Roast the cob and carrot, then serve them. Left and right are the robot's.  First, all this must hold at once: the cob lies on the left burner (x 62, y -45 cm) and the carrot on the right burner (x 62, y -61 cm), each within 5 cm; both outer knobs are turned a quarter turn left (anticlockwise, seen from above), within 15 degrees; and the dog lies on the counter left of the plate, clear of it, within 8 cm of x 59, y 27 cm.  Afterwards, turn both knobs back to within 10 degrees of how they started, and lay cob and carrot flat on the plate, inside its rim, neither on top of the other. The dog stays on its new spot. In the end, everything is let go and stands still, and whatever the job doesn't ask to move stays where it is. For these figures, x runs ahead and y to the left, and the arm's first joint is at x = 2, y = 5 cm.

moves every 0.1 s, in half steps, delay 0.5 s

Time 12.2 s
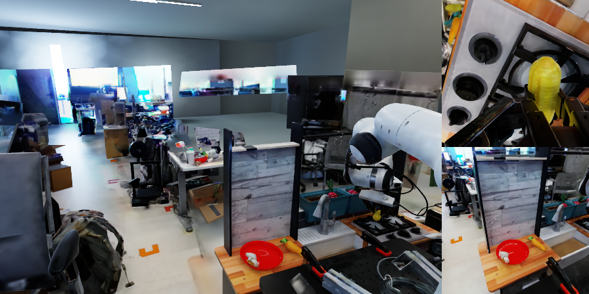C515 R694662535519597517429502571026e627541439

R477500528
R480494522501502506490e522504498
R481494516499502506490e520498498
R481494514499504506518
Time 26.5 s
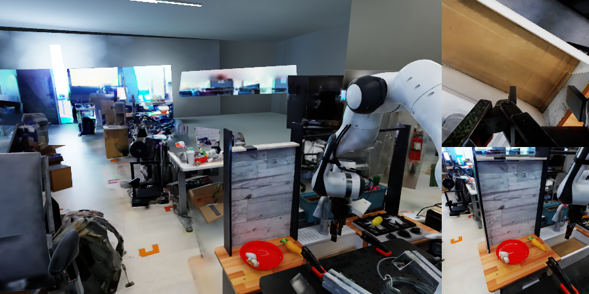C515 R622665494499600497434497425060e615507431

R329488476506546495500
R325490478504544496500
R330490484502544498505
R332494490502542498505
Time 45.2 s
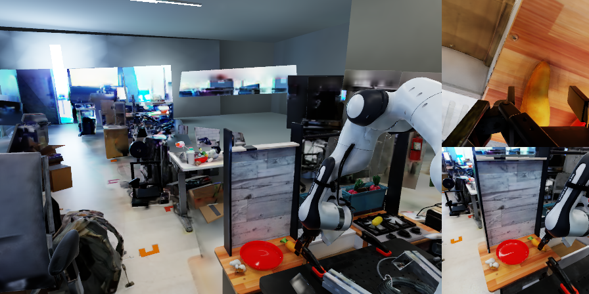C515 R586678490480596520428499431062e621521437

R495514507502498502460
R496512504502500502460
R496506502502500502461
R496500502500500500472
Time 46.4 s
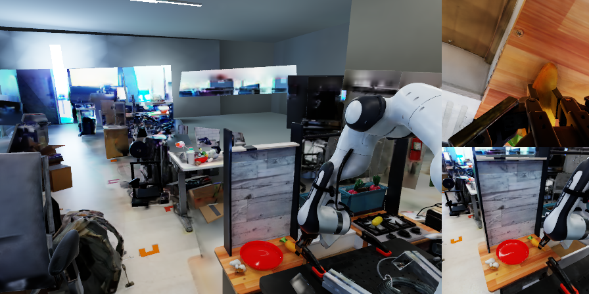C515 R585681492479595522429501430019e620525438

hold
hold
hold
hold
hold
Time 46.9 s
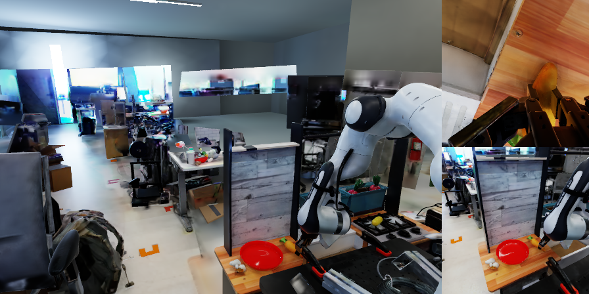C515 R585681492479595522428500430019e620525438

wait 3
R502472498
R504446498
R517414488498512498490
R530390475496524498490
R543400462489552495490
R550416453483576494490
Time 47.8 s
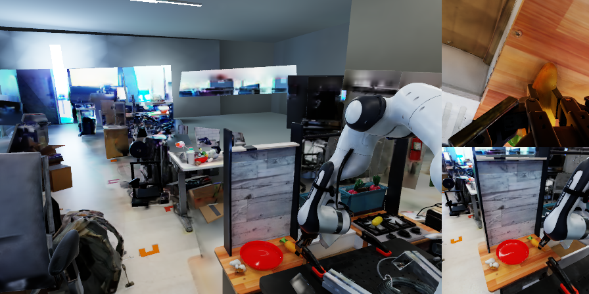C515 R585681492479596521428500430019e620525438

R564440450479592490490
R568456451479598490490
R594464473483598490490
R620470495485594491490
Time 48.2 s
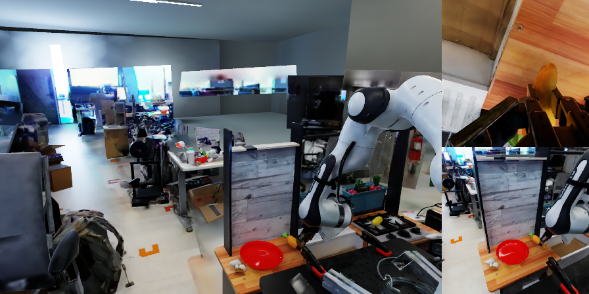C515 R587674492481596521424499435019e620518436

R647472528501578492490
R660476553513564491490
R664480573521548490490
R661486587523538492490
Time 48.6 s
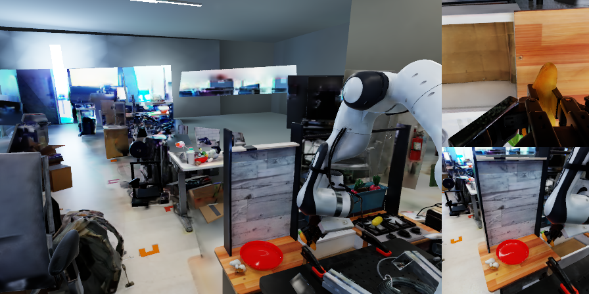C515 R597667486493599516403497474019e613507431

R658490600525532492490
R659498607525530492490
R661502609525530490490
R659506611525528488490
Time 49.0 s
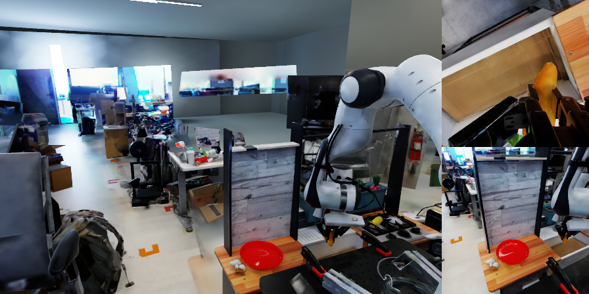C515 R618663489504599514401502513019e611504429

R657508614525528488490
R655510614525528490490
R655512614525528490490
R657512614523528490490
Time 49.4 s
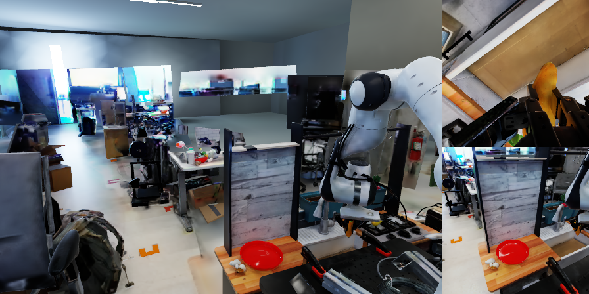C515 R643660501511597521405504530019e620506432

R659512613523528490490
R658512616523528490490e544620522
R654514618523526492490e548632518
R652516618523524492490
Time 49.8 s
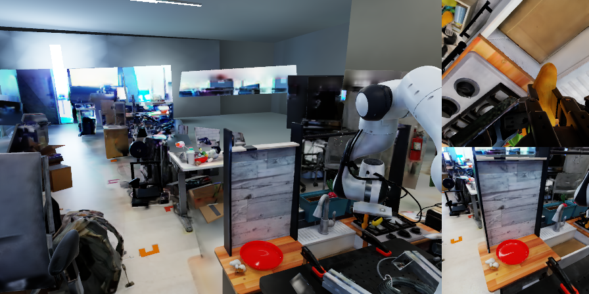C515 R668658515519594529410505544019e627513435

R641520611523524490490
R626524605525524490490
R593546592519514492490
R564566580516506495490
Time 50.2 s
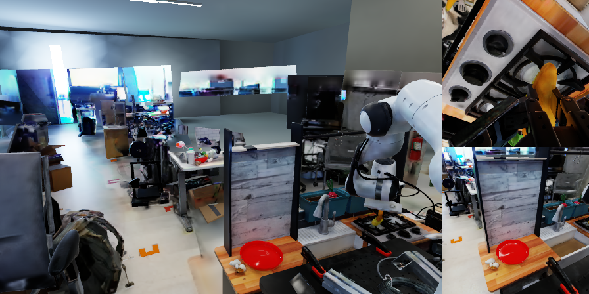C515 R694656528529590533418505557019e634524438

R530580561512498497490
R507586548510496499490
R489576535508494499490
R481560530508492499490
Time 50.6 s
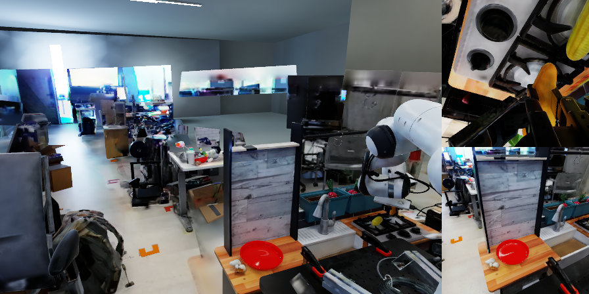C515 R717655540538585535428503569019e641540439

R480544526506492499490
R482532524506494499490
R486522519506494499490e528538477
R488516517506494499490e524528482
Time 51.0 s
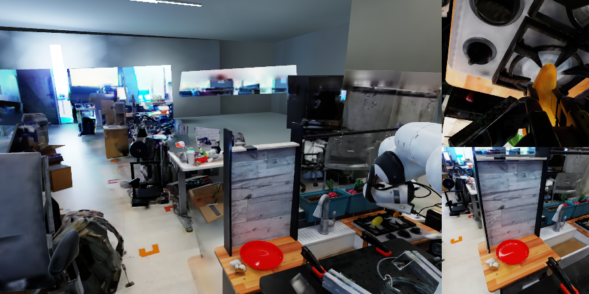C515 R725663545541584536431503572019e647557436

R487514513506496501527
R487510513506496503527
R481510514506496503527
R477512514506496503518
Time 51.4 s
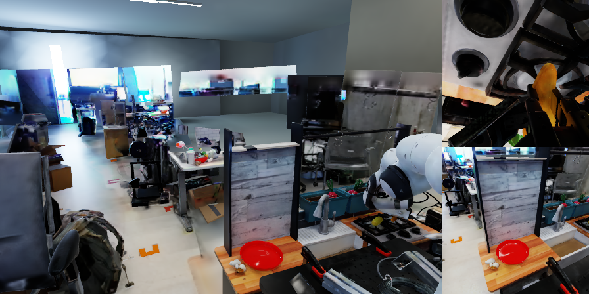C515 R725668547541583537430503572019e650566432

R481512512506496503509
R489510507
R498506504
R504500502
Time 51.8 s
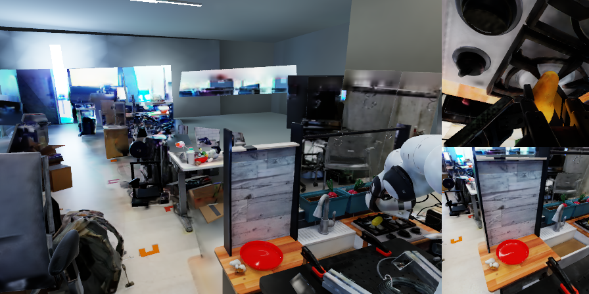C515 R726669547542583537430503571032e653567431

R504498500
hold
hold
hold
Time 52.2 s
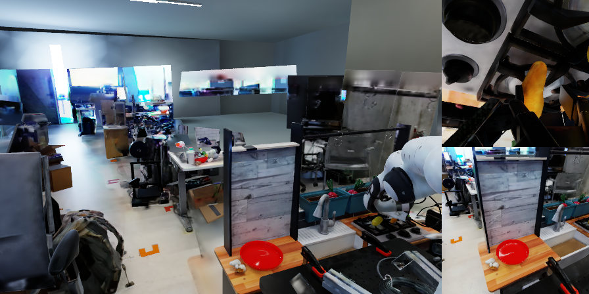C515 R723671549540583539429500571046e653569431

hold
hold
hold
R500472498
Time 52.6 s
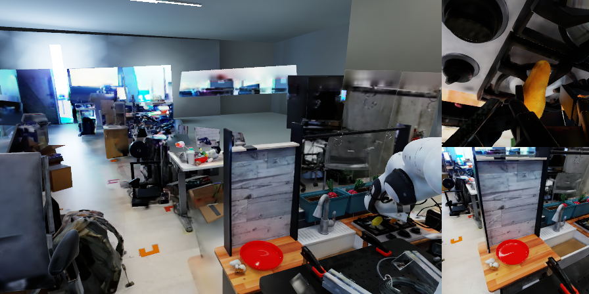C515 R723671549540582540429500570046e653570430

R500446498
R518432478499514508500
R532428457498528516500
R548458431499546528500
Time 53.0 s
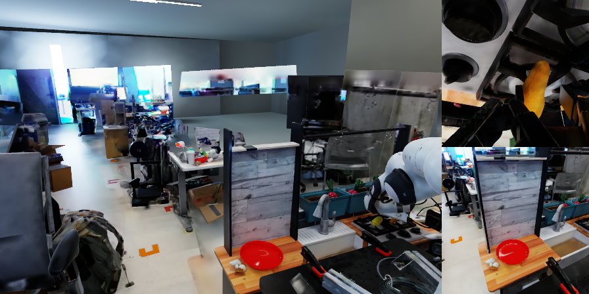C515 R723671549540582541428500570046e653569430

R558494412499558536500
R557522406500562540500
R556536408502560540505
R545534425503552534505
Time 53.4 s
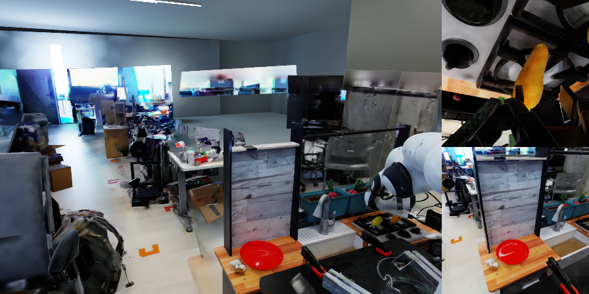C515 R725665550540582542429498571046e653564432

R533526443503546530500
R517524464500532522500
R504528480499520514500
R497528492501512510500
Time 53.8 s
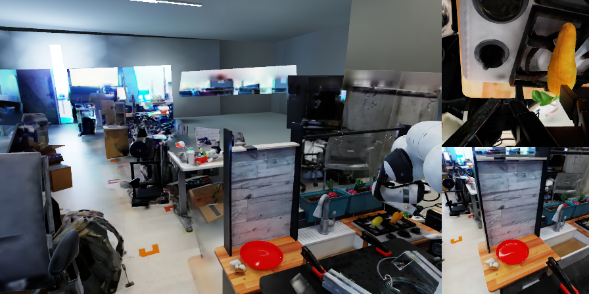C515 R734663541537586534449488585046e655556434

R496530498501510508500e519530484
R498530498503508506500e521534484
R504528498500508504500
R510518497500506502500
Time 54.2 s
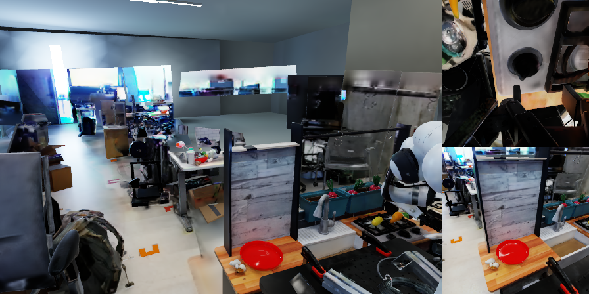C515 R740667532533590528467483593051e659556432

R510512499
R508510499
R506508499500506502500
R506506497500506502500
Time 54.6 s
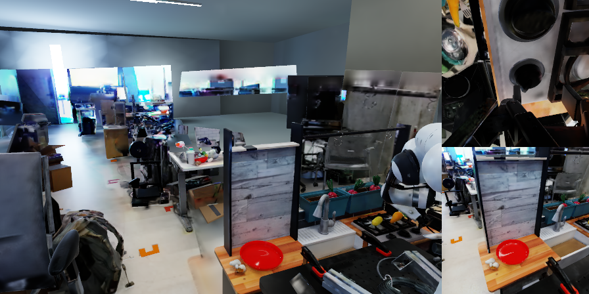C515 R739670532531591528469482593051e660558432

R506506495498506502500
R506506495
R504504498
R504502500
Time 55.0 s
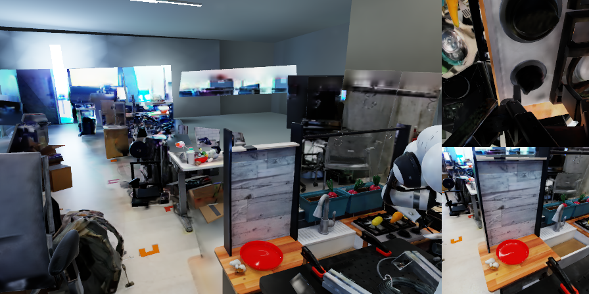C515 R739671532531591528469482593051e661560431

hold
hold
hold
hold
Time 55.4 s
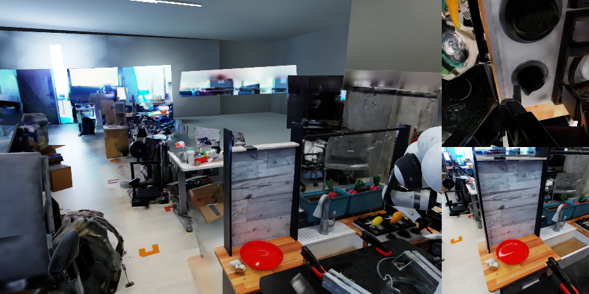C515 R740672532531591527471481594051e661561430

hold
hold
hold
hold
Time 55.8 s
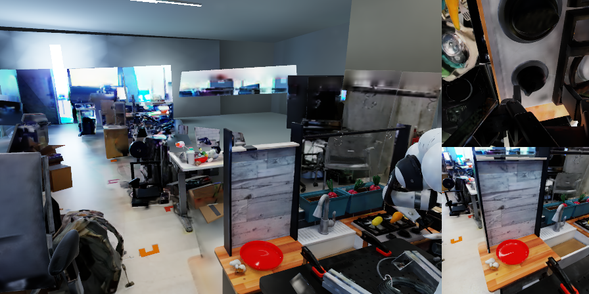C515 R740672532531591527472481594051e662562430

R498506498
R498514498
R500520498
R500522500
R502520502
R504518502
R506514501
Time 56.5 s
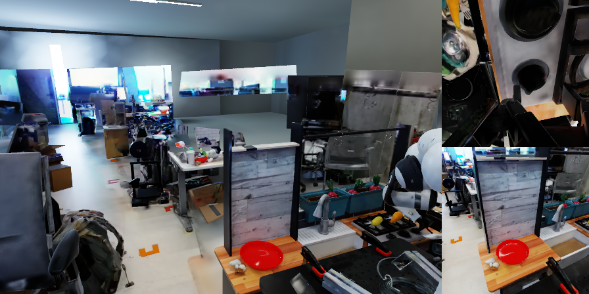C515 R740672532531591527472482594051e662562430

R508510501
R508508501
R506506501
R506504501
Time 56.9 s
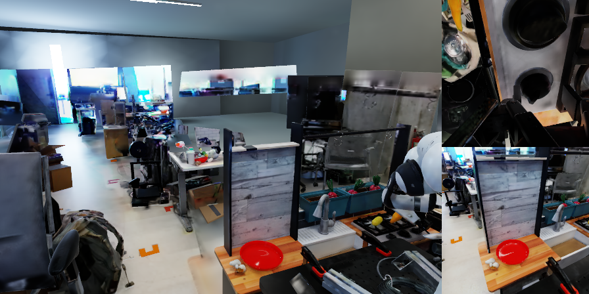C515 R739675531531591526472483594051e662565428

R506502501
R506500501e515502493
R504498504e513500493
R504498504
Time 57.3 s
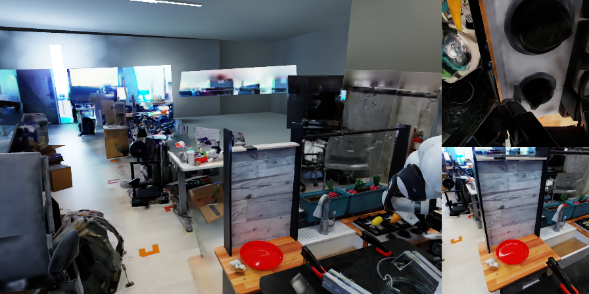C515 R739677531531591526472483594051e662568427

R502496504504500504500
R500498504
R496498504
R498498504
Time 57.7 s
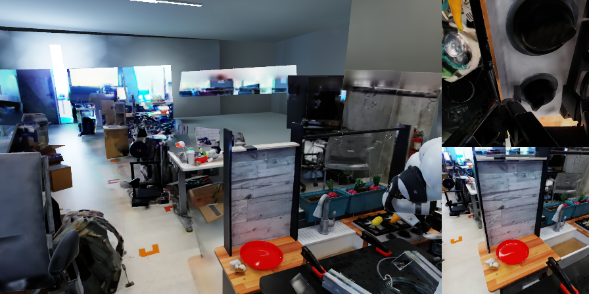C515 R740678531532591526471484594051e663569426

hold
hold
hold
R500496500
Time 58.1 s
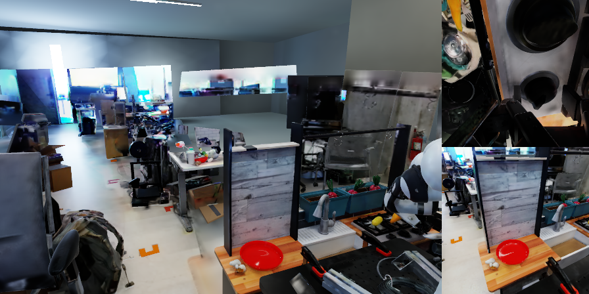C515 R740678531532591526473482595051e664570425

R500498500500500500493
R500498500500500500493
R498498498500500500460
R498498500500500500460
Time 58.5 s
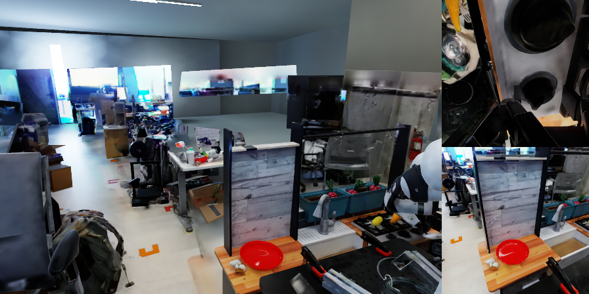C515 R740678532531591527472482594051e665570425

R496498500500500500460
R500500500
hold
hold
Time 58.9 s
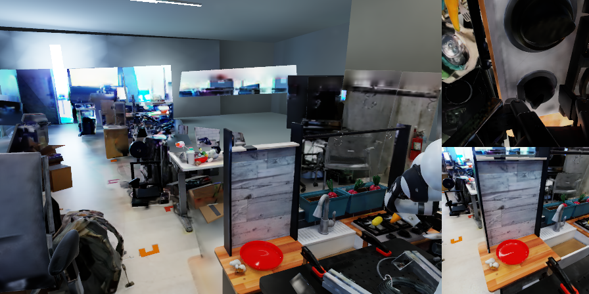C515 R741678532531591527472481594042e665570425

R500500500500500500514
R500500500500500500463
R500500500500500500463
R500500498500500500460
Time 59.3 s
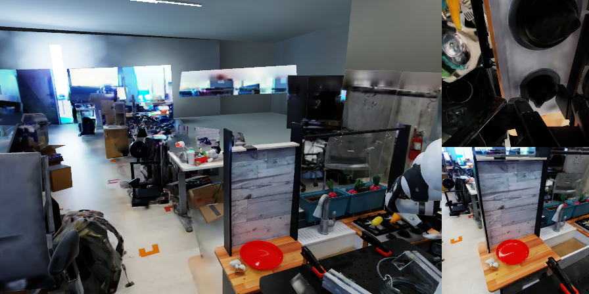C515 R741678531531591527471482594037e665569425

R500500500500500500463
R500500500500500500463
R500500500500500500463
hold
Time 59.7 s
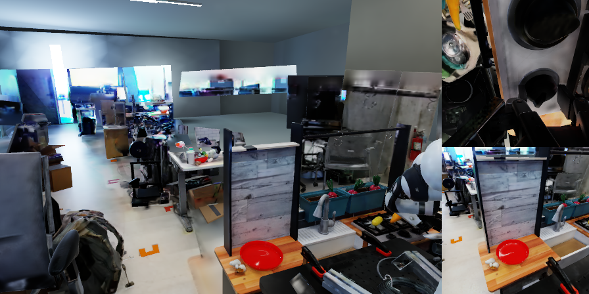C515 R741678531531591527471482594039e665569425

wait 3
R494502501498492498490
R490506501496484496490
R490506501491472493490
R490504501487462489490
R490504501483456488490
R490504501481452486490
R490504501481450486490
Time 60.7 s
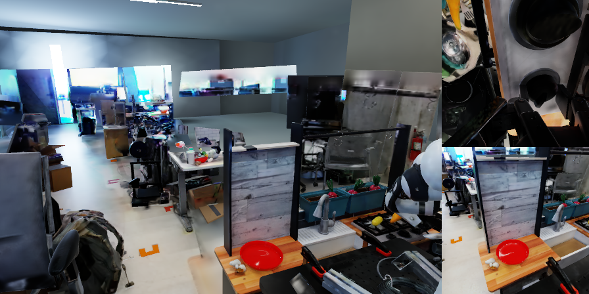C515 R741678531531591527470482594037e665569425

R490504499481450486490
R490504499481450486490
R492504499479450486490
R492504497479450486490
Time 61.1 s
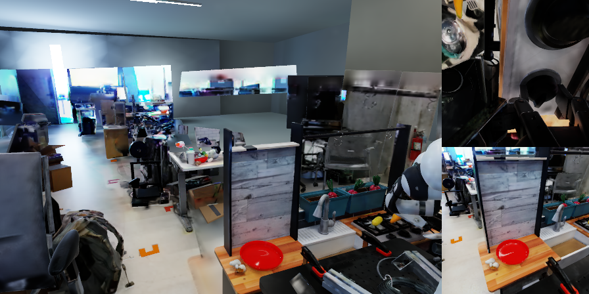C515 R741678531531591528453489588037e665569425

R492506497479450486490
R492506497479450486490
R493506495478450484490
R493506495481456486490
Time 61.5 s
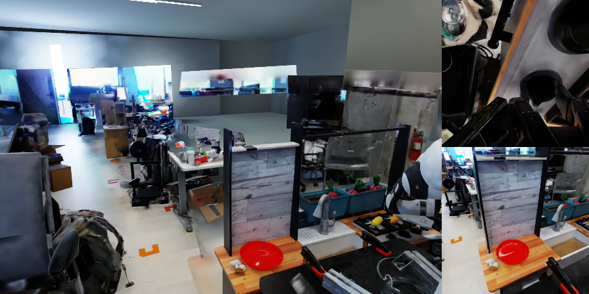C515 R741678532531591528433500574037e666569425

R493506495483462488490
R495504494487474493490
R495502494489484495490
R495500494492490497514
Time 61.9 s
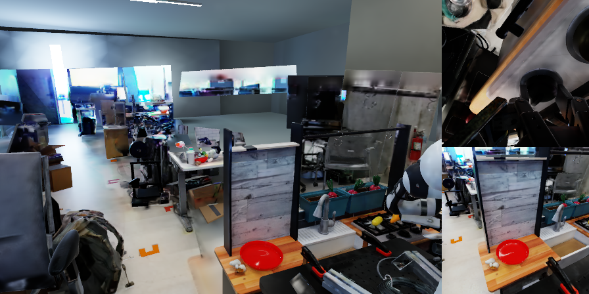C515 R741678532531591529418511556037e666569425

R498498496492494497511
R498498496500512504511e506488501
R497498494507532509506e504488502
R503498490518564520500
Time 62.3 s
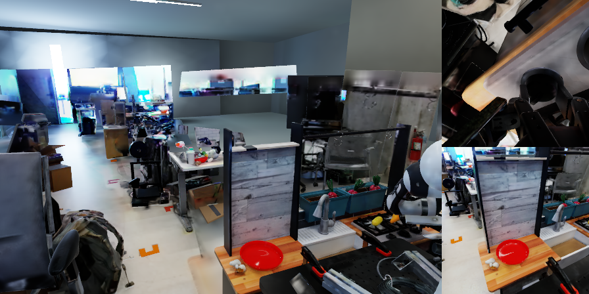C515 R741678532531591529411518541037e667568425

R507500489527588528500
R505498491531602531500
R506494495535610533500
R504494498531598529500
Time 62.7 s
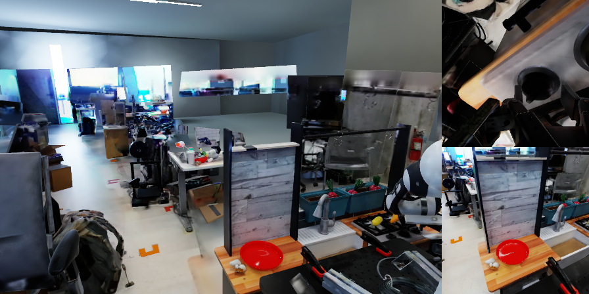C515 R740677533531591529411518541048e667568425

R504496498527586526500
R504498496516558517500
R504498496509536509500
R504500496502518504500
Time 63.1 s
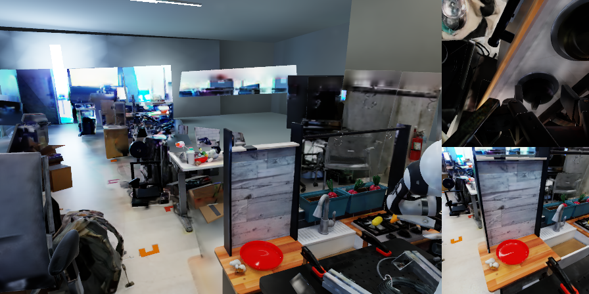C515 R740678532530591528433499574048e667568425

R502500496500512502500
R502500496500508500500
R502500496498508500500
R502500496
